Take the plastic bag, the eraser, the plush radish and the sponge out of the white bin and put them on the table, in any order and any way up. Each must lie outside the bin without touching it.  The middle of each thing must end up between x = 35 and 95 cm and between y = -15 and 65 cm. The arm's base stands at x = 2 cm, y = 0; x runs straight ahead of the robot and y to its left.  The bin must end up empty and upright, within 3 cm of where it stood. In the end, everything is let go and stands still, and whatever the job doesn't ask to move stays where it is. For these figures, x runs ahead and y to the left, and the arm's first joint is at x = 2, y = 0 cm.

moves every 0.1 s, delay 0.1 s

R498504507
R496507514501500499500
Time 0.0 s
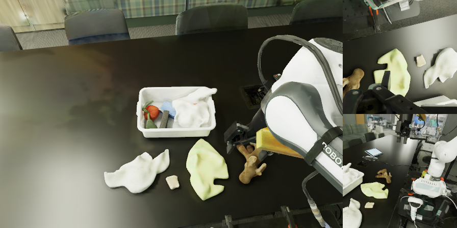C552 R546654331475596492403475509088e599590222

R492514527501500498500
R489519537502499497500
R490517532501499497500
R489517536501498497500
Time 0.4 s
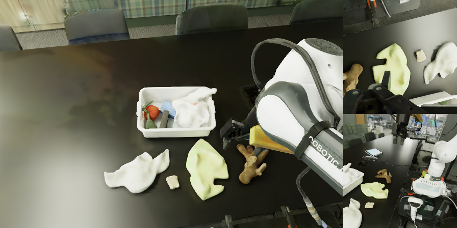C552 R544658337476597494403476509088e598587226

R489515540501498497500
R488515545502498496500
R488517549502498496460
R488518551502498495460
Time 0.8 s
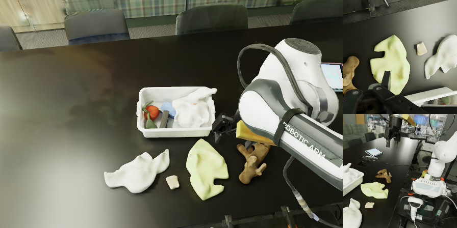C552 R540665348478597496403478509085e594581238

R488519552502498495460
R488519552502498495469
R487519552502498496479
R487519552501498496488
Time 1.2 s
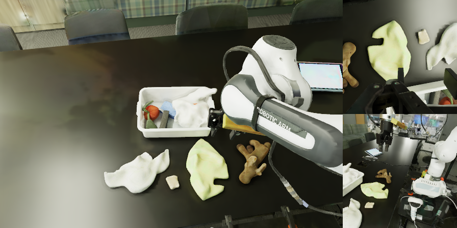C552 R536671360481598498402481507047e590577252

R486519552501498496500
R486519553502499496500
R485520553502499496500
R485520553502500496500
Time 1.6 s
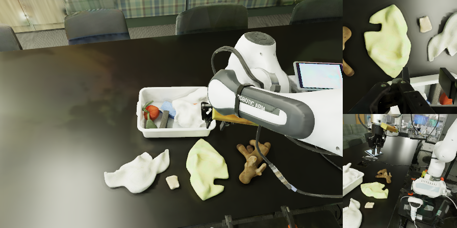C552 R533678373484599500401484505045e586576267

R485520553502500496500
R485520553502501496500
R484520553502501496500
R484520554502501496500
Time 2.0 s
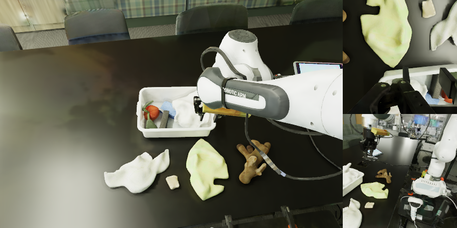C552 R530683384487599501401487503045e583577280

R484520554502501496500
R484520554502501497500
R483520554502501497500
R483520554502501497500
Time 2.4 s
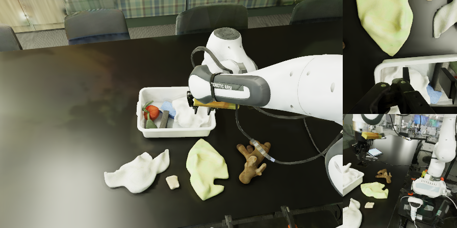C552 R526691398491600503400491503045e580581295

R482520554503501497500
R481521554503501497500
R481521554503501497500
R482521554503501496500
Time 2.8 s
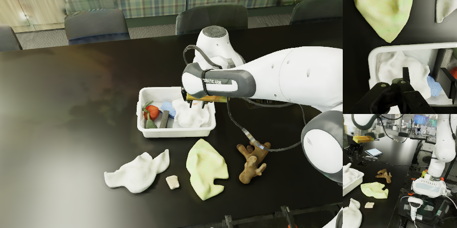C552 R522696410493600505400493502045e578587307

R483521555503501496500
R484520552503501496500
R488515541502501497500
R491512536501502497500
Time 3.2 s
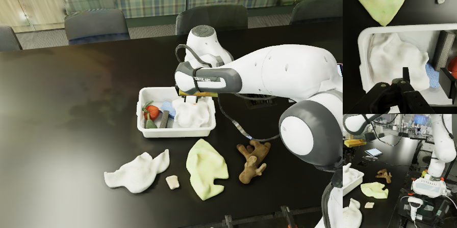C552 R517704424495600508400495501045e574595319

R493508531501502496500
R494506528501502496500
R495505525501501496500
R496504521500501496500
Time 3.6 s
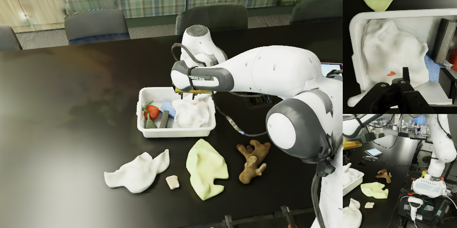C552 R515707430496599509400496501045e571601324

R498503519500501497500
R499502517500502497500
R499502516501502497500
R499502515501501496500
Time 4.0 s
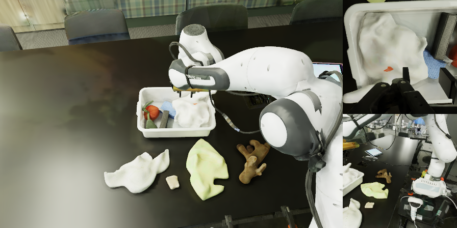C552 R514708434497599510400497501045e570605327

R499502514500501496500
R500500511500501497500
R501499509500502497500
R502498507500502497500
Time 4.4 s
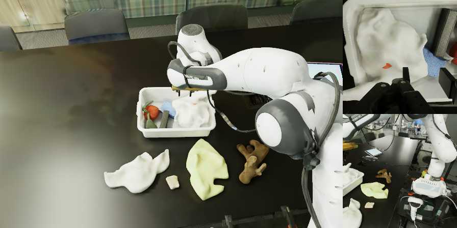C552 R513710436497599510400497501045e569607329

R503497505500502497500
R502497505500501497500
R503497504500501497500
R502497504
